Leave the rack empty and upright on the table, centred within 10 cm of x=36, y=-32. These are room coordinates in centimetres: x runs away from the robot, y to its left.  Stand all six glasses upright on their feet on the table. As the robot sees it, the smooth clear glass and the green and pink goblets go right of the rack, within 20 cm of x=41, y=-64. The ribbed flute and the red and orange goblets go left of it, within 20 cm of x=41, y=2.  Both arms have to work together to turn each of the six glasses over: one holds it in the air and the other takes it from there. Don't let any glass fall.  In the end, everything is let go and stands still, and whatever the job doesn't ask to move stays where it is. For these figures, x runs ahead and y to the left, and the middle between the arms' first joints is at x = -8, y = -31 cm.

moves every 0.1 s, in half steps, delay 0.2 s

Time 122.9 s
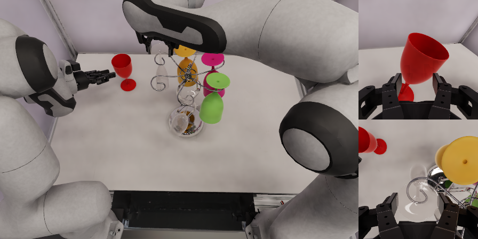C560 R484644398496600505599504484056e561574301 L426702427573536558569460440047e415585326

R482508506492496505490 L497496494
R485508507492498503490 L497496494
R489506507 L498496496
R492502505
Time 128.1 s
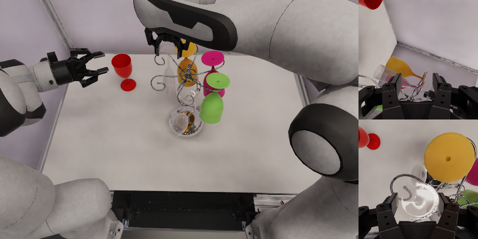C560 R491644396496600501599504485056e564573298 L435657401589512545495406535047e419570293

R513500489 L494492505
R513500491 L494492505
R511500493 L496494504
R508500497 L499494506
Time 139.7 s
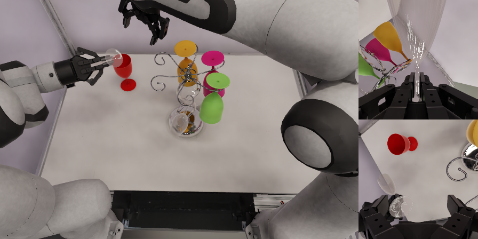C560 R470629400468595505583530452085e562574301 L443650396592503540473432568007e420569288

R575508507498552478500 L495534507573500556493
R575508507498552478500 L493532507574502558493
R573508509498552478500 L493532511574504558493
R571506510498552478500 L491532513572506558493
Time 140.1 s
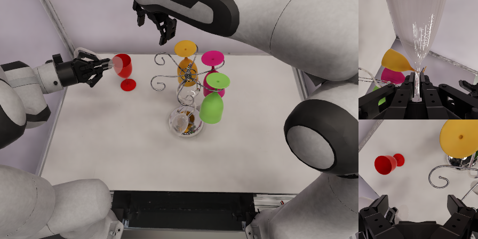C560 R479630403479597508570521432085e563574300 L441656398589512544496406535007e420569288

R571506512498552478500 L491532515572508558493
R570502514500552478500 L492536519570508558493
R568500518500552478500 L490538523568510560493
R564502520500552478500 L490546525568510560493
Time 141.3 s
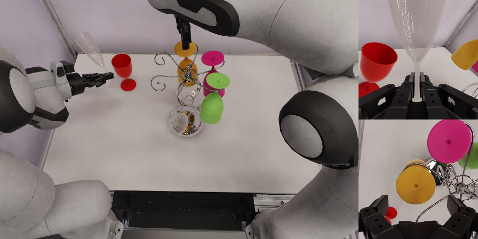C560 R503639407506600503518501402085e563575303 L434683406574535557567460438007e420571299

R507504511510504495500 L499644516534516545493
R507504511508504495500 L498628520523512532493
R507504511508504495500 L498614522516508523493
R505506508506502495500 L498588522507506513493
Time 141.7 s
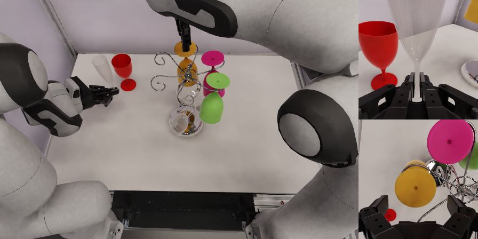C560 R503641408507600502518501402085e563575304 L434705405569540560568491427007e418577314

R502506504 L498566520505504506493
R500504500 L500534520
R498502498 L500512520
R498500496 L500498518
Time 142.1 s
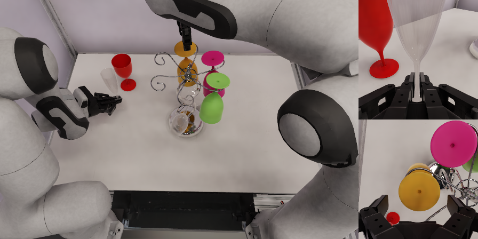C560 R504642409509599505516503401085e563575304 L434720405568543559566499425007e416584325

L499492516
L501492514
L501492512
L501494510
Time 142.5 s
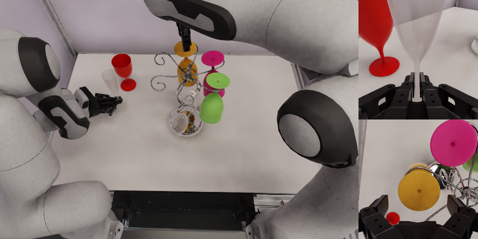C560 R504642409509599505517504401085e562575304 L434721406568543559566499425007e415585328

L501498506
hold
hold
hold
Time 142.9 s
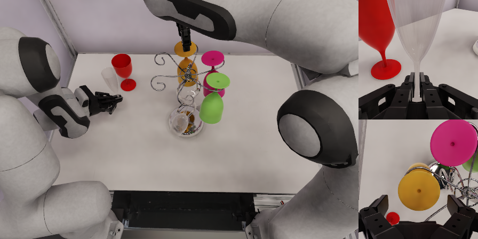C560 R504642409509599505517504401085e562575304 L434720408568542560566500425007e416585328

hold
hold
hold
hold
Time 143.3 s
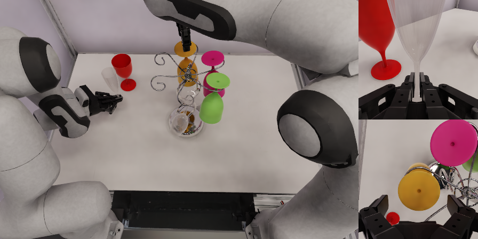C560 R504642409509599505517504401085e562575304 L434720408568542560566500425007e416586328

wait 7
R502508500 L500504500
R502518500 L500508500
R502528502500502500500 L500516500
R502536502 L500522500
R502528504 L500520502
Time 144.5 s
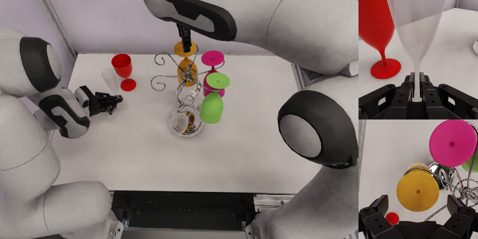C560 R504643408509599505517503401085e563575304 L434721407568542560566500425007e416586328

R502526504 L498522504
R502522504 L498522504
R503518506 L498518504
R503518506 L498516504
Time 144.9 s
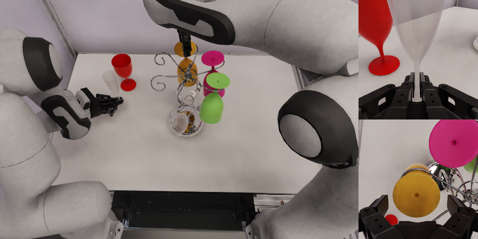C560 R505647408509599505516503401085e563575304 L434724407568542559566500425007e415588330

R503518506 L498512504
R503518506 L498510504
R503518506 L498506504
R503516506 L498504504
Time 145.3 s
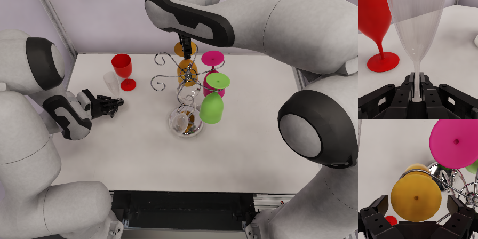C560 R505650408509599505516503401085e563575304 L434726407568542559566500425007e415589332

R501512506 L498504502
R501506506 L498504502
R501502508 L498504502
R501500508 L498504502
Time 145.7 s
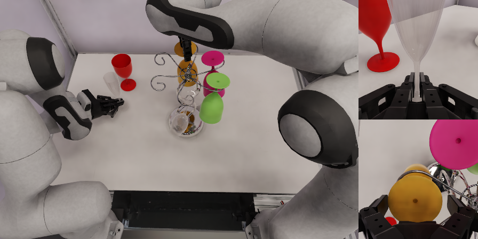C560 R505652408510599505516503401085e563575304 L434726407568542559566500425007e415590332

R501500508 L498504502
R499500506 L498504502
R498502504 L498504500
R498502502 L498504500
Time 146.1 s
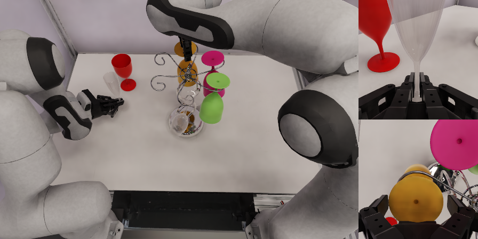C560 R505652408509599505516503401085e563575304 L434726407568542560566500425007e415590333

L498504498
L498504498
L498504498
L498504498
L498504498
L498504498
L498504498
L498504498
L498504498
L498504498
L498504498
L498504498
L498504498
L498504498
R498500502498500500460 L498504498500498502540
R498500502498500500460 L498504498500498502540
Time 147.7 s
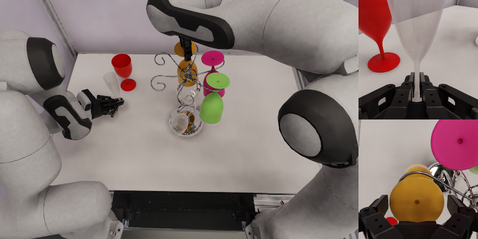C560 R505652409509599505516504401085e563575304 L434726408569542560566500425007e415590333

R498498502498500500460 L500504498500500502539
R498500502498500500460 L502500500500500500526
R498498500498500500460 L502492504500500500514
R498498500498500500460 L503486506
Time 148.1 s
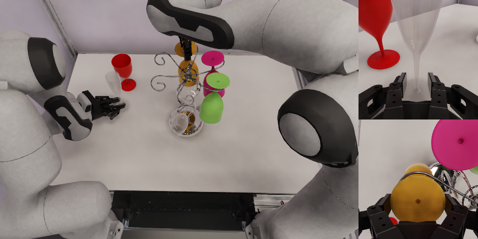C560 R505653409509599505516504401072e563575304 L433728407568542560566500425039e415590333

L500486504
L500488502
L500490498
L500490498
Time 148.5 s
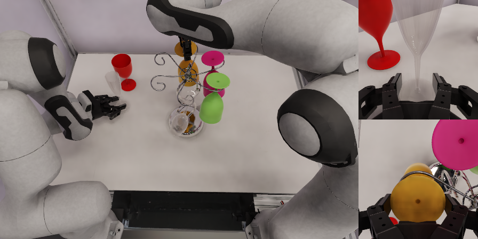C560 R505653409509599505516504401072e563575304 L434728408568542560566500425047e415591334

L500490496
L502490496
L502492496
L501494494
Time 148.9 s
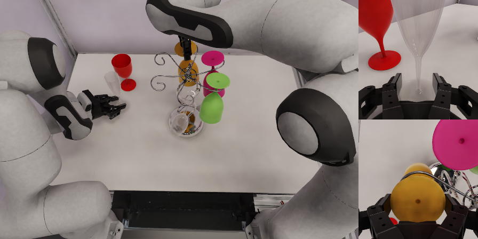C560 R505653409510599504515503401072e562576305 L433728408568542560566501425047e415591333

L503496492
R502492500 L495494484
R504486502500498504490 L484490479
R507474505502496504490 L465476465
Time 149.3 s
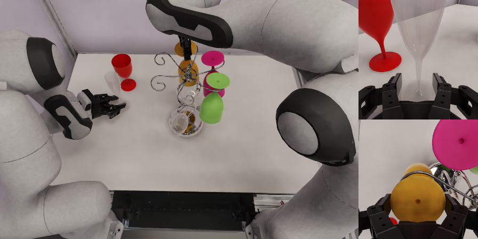C560 R505653409510599504515503401072e562576305 L433727408568542560566501425047e415590333

R511464507503492506490 L447462453498500496500
R511466505501486506490 L445438451491498487500
R510470501501480506490 L452418454484494477500
R510478497500482504490 L471426467486496479500
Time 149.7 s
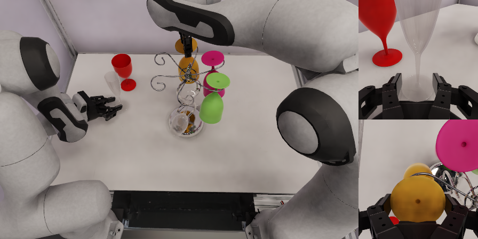C560 R506650411508599506517504401072e563576305 L429725404567543560567499426047e413587329

R507482493500478504490 L483418473483494473500
R505484489502476504490 L494420476479494470500
R505486488502478504490 L498436482482496474500
R505486489503478506490 L494442482484496475500
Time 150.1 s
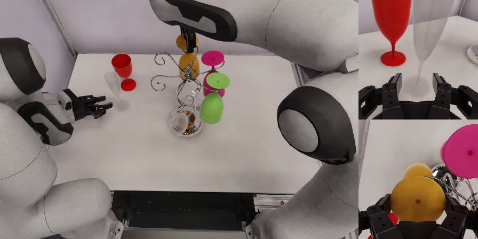C560 R506648412507600506525504403072e563576305 L423714399569541560570485430047e412581320

R505486489503480506490 L494448482486496477500
R507488491503480506490 L494452482486498477500
R507490491505482506490 L495458484488498481500
R507490491505480506490 L495462486490500483500
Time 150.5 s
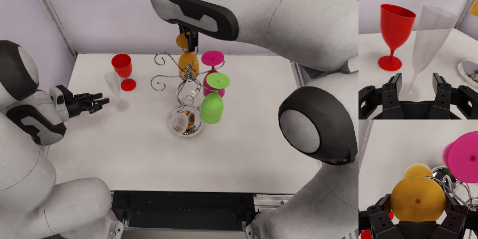C560 R507647412505600506535504406072e564575305 L422706398571538559570470435047e413577314

R505490491505478506490 L497468488493500487500
R507490489505478506490 L499474488493502489500
R507490489505476506490 L499482490495502492500
R509492489505472506490 L501486490497504494500
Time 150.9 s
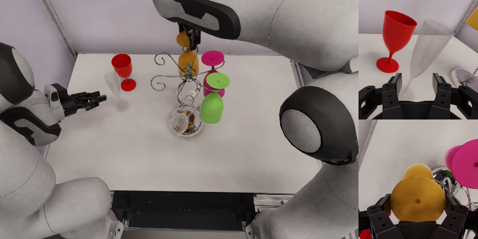C560 R507646413504600507543504410072e564575305 L421701397572537559570462439047e413576310

R511494489505468506490 L501490492499504494500
R513496491507466507490 L501494492500504496500
R513496491507466507490 L499494492
R515496493509468505490 L499494492
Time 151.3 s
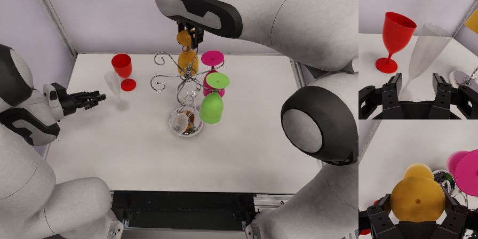C560 R507645414502600507554505416072e564575304 L421700397572536559569460440047e413575309

R513496493509470505490 L499496494
R513496493509474505490 L500496498
R511496493507480505490
R511496493507486505490
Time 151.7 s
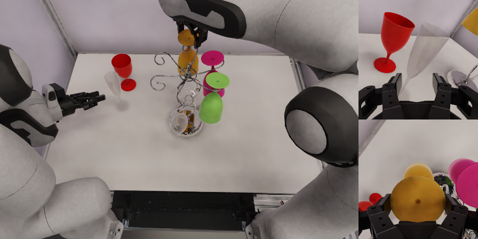C560 R508646414500600508566506425072e565574303 L420699396573535558568459439047e413575309

R509496493506490503490
R509496493506494503490
R509496491506494503490
R509496491506496503490
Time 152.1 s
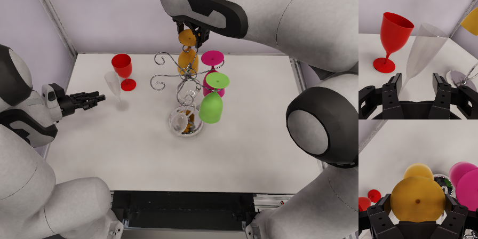C560 R508646414498600508571507430072e566574303 L420699396574535558568459439047e413575309

R509496491506496503490
R507496491
R505500491
R501504492
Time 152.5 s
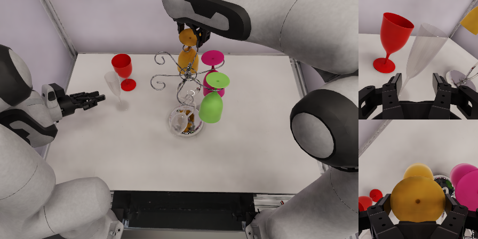C560 R509645414497599511572510431072e567573301 L420699396574535558568459439047e413575309

R499506494
R496506498
R496504502
R496502502
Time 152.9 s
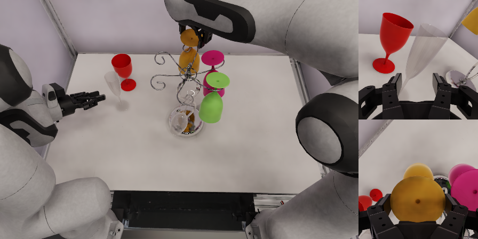C560 R510645413496599512572511432072e568573299 L421699396574535558568459439047e413575309

R496502502
R496502504
R496502504
R496502504
R496500504
R496500504
R496502504
R496500504
R496500504
R496500504
R496500504
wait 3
